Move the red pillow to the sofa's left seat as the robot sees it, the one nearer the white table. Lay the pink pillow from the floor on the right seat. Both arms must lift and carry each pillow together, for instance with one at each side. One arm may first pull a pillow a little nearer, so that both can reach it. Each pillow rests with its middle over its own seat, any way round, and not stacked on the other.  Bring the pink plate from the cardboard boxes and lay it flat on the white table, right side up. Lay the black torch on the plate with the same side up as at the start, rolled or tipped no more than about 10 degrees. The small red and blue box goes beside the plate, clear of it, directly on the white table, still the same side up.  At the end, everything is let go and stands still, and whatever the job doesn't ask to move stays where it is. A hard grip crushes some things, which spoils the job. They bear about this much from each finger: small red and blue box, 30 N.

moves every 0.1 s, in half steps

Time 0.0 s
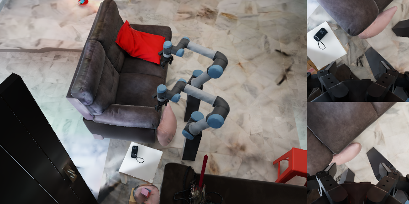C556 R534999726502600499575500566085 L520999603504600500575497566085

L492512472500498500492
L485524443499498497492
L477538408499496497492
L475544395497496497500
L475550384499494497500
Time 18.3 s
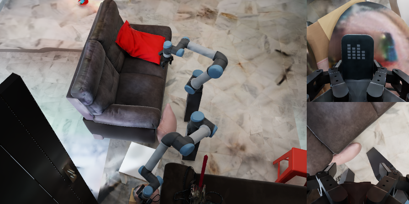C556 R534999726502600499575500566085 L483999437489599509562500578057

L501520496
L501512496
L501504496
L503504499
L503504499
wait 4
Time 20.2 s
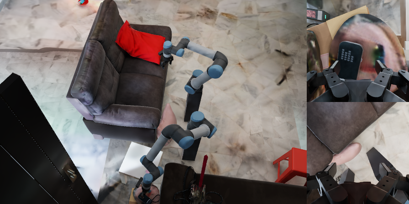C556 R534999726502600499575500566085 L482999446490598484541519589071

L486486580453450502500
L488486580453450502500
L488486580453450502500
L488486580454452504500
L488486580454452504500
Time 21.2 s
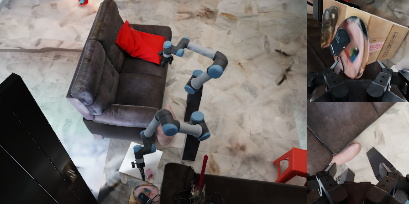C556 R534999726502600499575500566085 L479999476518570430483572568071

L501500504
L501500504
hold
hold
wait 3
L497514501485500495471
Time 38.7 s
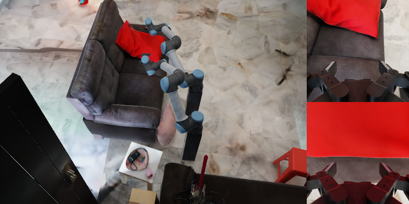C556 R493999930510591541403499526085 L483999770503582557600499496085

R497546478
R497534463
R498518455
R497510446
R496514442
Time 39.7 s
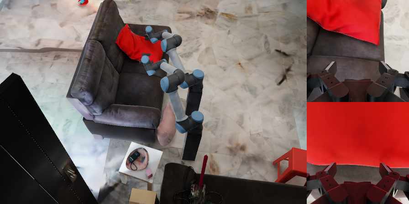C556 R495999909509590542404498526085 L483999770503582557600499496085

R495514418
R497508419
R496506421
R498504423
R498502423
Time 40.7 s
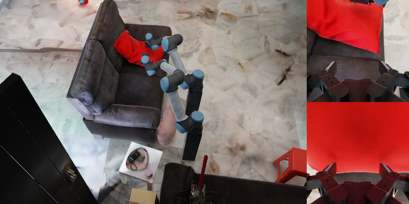C556 R495999880510591541403499526085 L483999770503582557600499496085

R482454511491502503500
R467466555481510506500
R459486575474516508500
R452502589469520511500
R454506590469520511500
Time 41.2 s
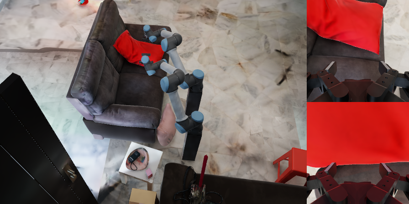C556 R488999891508596526406499534085 L483999770503582557600499496085

R459506579472518510500
R464508570474516508500
R479506539485510506500
R492506516493504502500
hold
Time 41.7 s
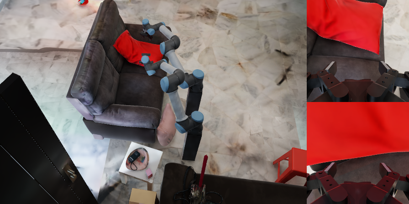C556 R482999904505599509410500544085 L483999770503582557600499496085

hold
hold
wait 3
R497510497512494496500
R496522492522490490500
R495528490531484489500
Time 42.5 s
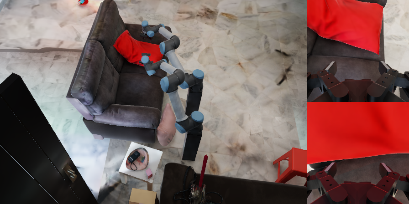C556 R482999904508598517408500540085 L483999770503582557600499496085

R492526491531484489500
R492526487533482488500
R490526484532484487500
R492514466521488492500
R495504452511494497500
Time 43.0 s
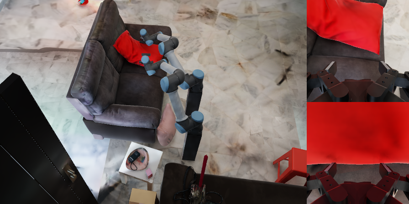C556 R481999900512591539405500530085 L483999770503582557600499496085

R497496440
R495498437
R494498435
R495500433
R493490443
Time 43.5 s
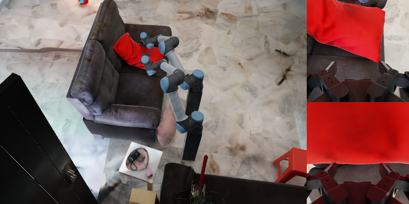C556 R482999888512590541405499530085 L483999770503582557600499496085

R492478453
R487462487494498500500
R485452514489500501500
R480462554477502505500
R481480578467506510500
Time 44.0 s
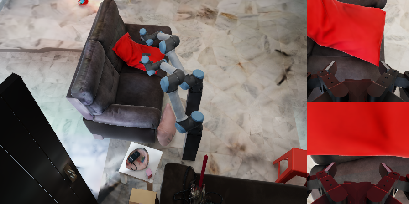C556 R479999891511594532405500531085 L483999770503582557600499496085

R483496585465506512500
R486498575470506509500
R493500542484504505500
R497504516493502502500
hold
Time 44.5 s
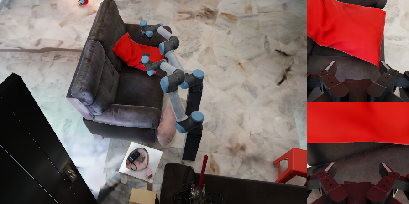C556 R477999903506598516406501534085 L483999770503582557600499496085

hold
hold
hold
R501520496496500501500 L493530502497504501500
R504540493492500504500 L484558503497508501500
R507554492490500505500 L473592506496512501500
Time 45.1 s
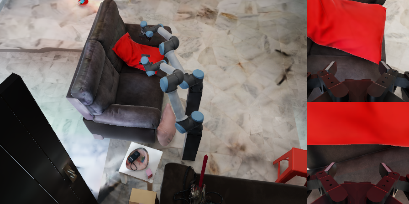C556 R478999902505599513406500534085 L482999771504583556600500493085

R507554492490500505500 L465604505496514501500
R507556492489502503500 L460616506493514502500
R506556494491502503500 L461616504493514502500
R506556496493502502500 L461616504493514502500
R503556497 L461616504493516502500
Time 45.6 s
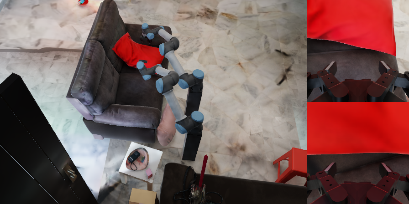C556 R479999900503600507406500535085 L475999773509585551598500483085

R501554492 L459616503493516502500
R497548489 L459616503494516500500
R485526474500492500500 L465608505494514500500
R472508463498486499500 L468602508496512501500
R464492457498480499500 L479580512496508501500
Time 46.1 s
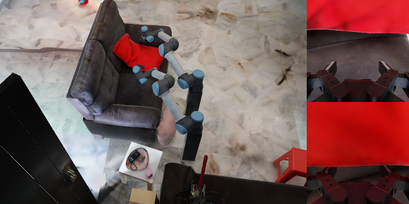C556 R476999896503600506405501530085 L467999775515588545595499470085

R461488458497480501500 L487562515
R460484455499480502500 L496546520
R458484455497480501500 L501544523
R459484457498480499500 L504538527
R462486460498480499500 L506536525
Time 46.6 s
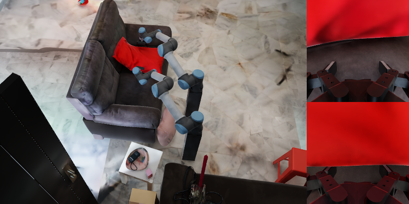C556 R469999888502600505401501515085 L467999780515588544595499469085

R473488474500488500500 L505522531
R484492484 L505510535
R492496493 L503500535
R494496492 L503502528
R494496494 L502502520
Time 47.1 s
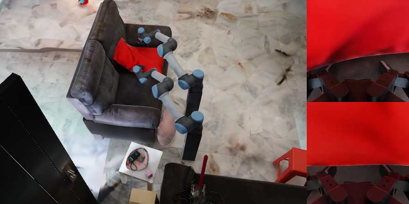C556 R467999886502600505401501512085 L468999788515588544595499469085

R494498494 L503502516
R495500496 L502500513
R497500495 L503502511
R497500497 L501502511
R497500497 L503500511
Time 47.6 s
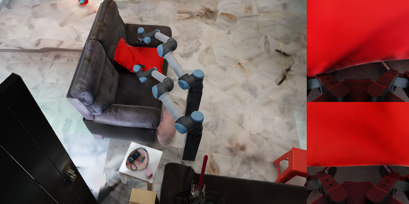C556 R466999885501600505401501512085 L468999790515589544595499469085

R497502497 L503498509
R499504496 L502496507
R499502497 L502494507
R499502497 L503494505
R499502497 L503494505
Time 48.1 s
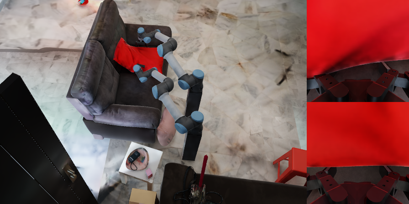C556 R466999885501600505401501511085 L468999790515589544595499469085

R499504496 L503494505
R499504496 L502492507
R499504496 L503492505
R499504496 L503492505
R501486492 L505474504
R504470487 L506456500
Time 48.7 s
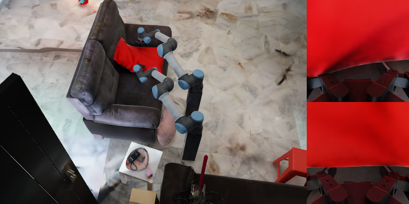C556 R466999885501600505401501511085 L468999790515589544595499469085

R507448477 L509436492
R509438473 L509424490
R506432464 L510418482
R504436457 L507418477
R502444442 L507424458
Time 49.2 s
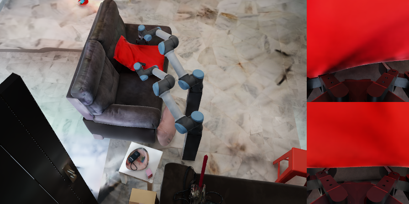C556 R469999879501600506401501512085 L471999784516589543595498470085

R502448431 L504426449
R496462408498498499500 L503440425
R493472394 L501452412504500501500
R490488383499496497500 L499466401
R489494385 L497472400504498499500
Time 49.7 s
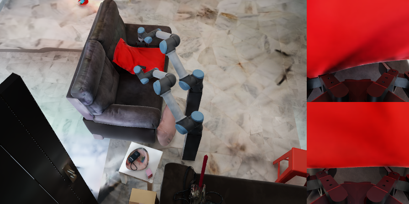C556 R468999858502600505401501510085 L472999764516589542595497470085

R488498382 L497478400
R488498382499498497500 L499478401
R490498383 L497478400504500501500
R490500383499496497500 L497478400504498499500
R490500383 L497478400
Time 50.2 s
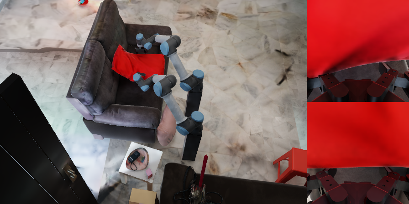C556 R466999833503600505400503509085 L472999739516589543596496472085

R490500383 L497480400
R490500383499498497500 L497480400
R490500383 L497480400504500499500
R490500383499496497500 L497482400
R492500382 L497484400504498499500
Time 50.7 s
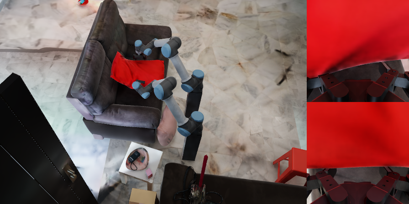C556 R464999808504600505400504507085 L471999714517589543596494473085

R492516396 L497500413
R494532410 L495514427
R495554437 L495536452
R499564451 L495548469
R499574466 L497556482
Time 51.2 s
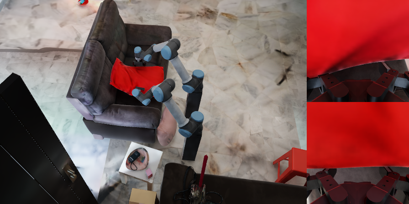C556 R463999793504600505400504507085 L471999699517588544596495474085

R500574468 L499558485
R499564477 L498548493
R502550482 L498536499
R502540488 L499526504
R502538488 L498522506
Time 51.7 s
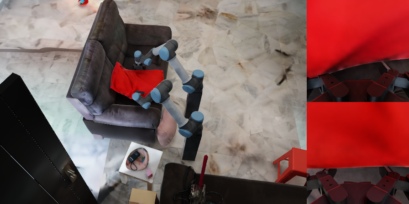C556 R463999791504600505400504507085 L471999696517588544596494474085

R501526490 L498510508
R501514490 L498500508
R501508490 L498492508
R501508490 L498492508
R501508490 L498492508
R501506490 L498492508
R501506490 L498492508
R501506490 L498492508
R500502500499498497460 L498488493502500501460
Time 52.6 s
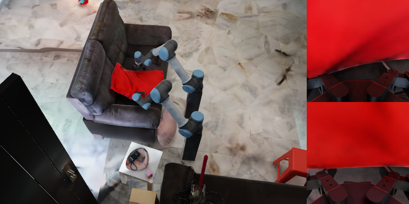C556 R463999791504600505400504507085 L471999696517588544596494474084

R501498511499498497460 L498484480502500501460
R499478516499498497460 L494468467502500501460
R499462516500500500460 L492456461502500501460
R500438513500500500460 L491438457502500501460
R505426510499502502460 L493428458502500501460
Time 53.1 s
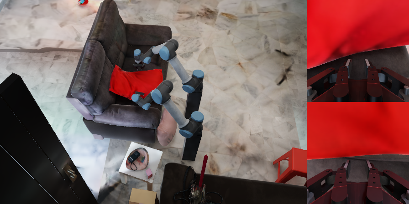C556 R462999792505600505400505505024 L470999689517588545596495474019

R539420498492502506469 L523424451499500502473
R570422487487500508483 L552426445499500504488
R597428475482500511500 L576428436498500506500
R600430470479500512500 L577426437
R605444461474502515500 L581432427498500506500
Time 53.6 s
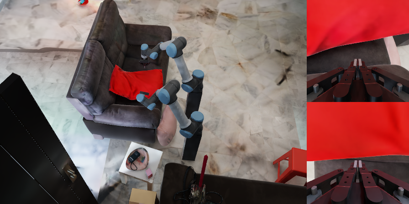C556 R477999788499600494400499505001 L481999678515589544596497473001

R605452455472500516500 L579440421498500508499
R603470448467500519499 L578452410495500509499
R602480445464500520499 L575460405495500509499
R600490444462500521499 L573468400495502509499
R601492443462500519499 L572472397495502509499
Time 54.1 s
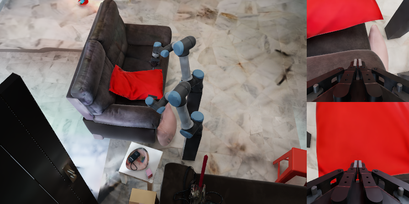C556 R503999773483592464401485506001 L501999656510591540596502472001

R600498438462500519499 L569482392495502509499
R600502434465500518499 L568488390496500507499
R596512426469502517499 L560504389496500505499
R592518419474502517499 L554514387497502503499
R584534416476502515499 L545532388497502503499
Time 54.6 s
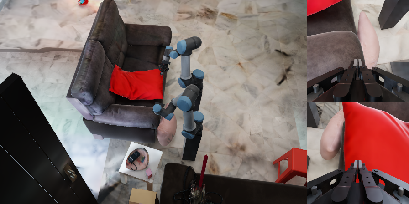C556 R525999756471576442404473512001 L515999631507593537595505471001

R579544419479500514499 L542540390497502503499
R574562423481502513499 L539554395497502503499
R569572426483502513499 L538562397495502503499
R562586434484502511499 L533576406
R555594442486502510499 L528584414496500501499
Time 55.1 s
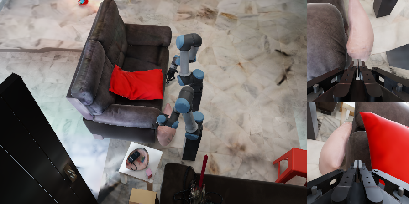C556 R540999738464563432408466517001 L523999609505594535595506469001

R545606452487502508499 L522596433496500501499
R539612458489502507499 L517602447493502502499
R529620469492500506499 L512610464
R525622476494502504499 L511612474495500503499
R521622482495502503499 L509614484496498505499
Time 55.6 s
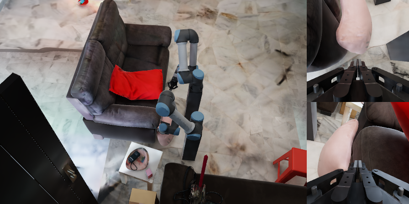C556 R548999730460556428410462520001 L526999600504595531594507468001

R520620485495502503499 L510614489496498507499
R516604490 L508600494496498505499
R513586492496500501499 L508582496496498505499
R508546496 L505544497
R504520499 L503518497
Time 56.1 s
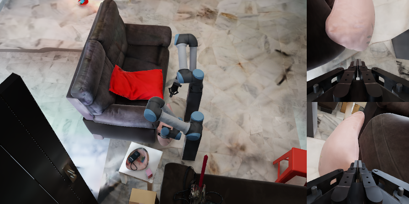C556 R550999727459553426410462522001 L528999599499596529594510469001

R501502504
R501502503
hold
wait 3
R503526499 L500524500
R506552496497502501499 L498548499501502504499
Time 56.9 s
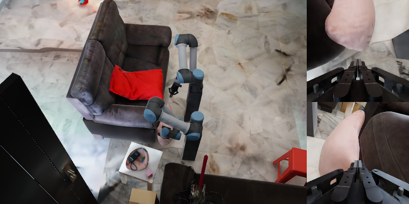C556 R551999727459554426410462522001 L527999599499596529594510469001

R507576492 L498574499502502507499
R508582490496502501499 L500580500502502507499
R508584490496500501499 L499584502500502506499
R508582490 L497580501500502506499
R507578492496500501499 L497576503500502506499
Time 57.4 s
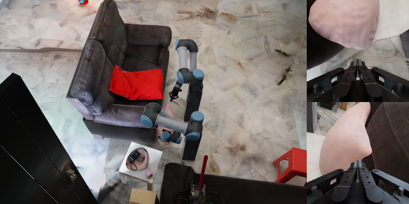C556 R552999725458551425411462524001 L527999599494595530593516467001

R505576491 L497572503500502506499
R506572494496502501499 L494570506500502506499
R505570491 L493568508
R506566494496502501499 L491564510501502504499
R505564491 L491562510
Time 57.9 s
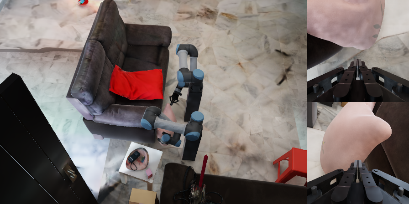C556 R554999723457549424411462526001 L525999601490595530592520466001

R506560494496502499499 L487560513501504504499
R504558493 L487558515
R504550495496500501499 L487550515499504504499
R504544495 L487544515
R503526497 L493526508
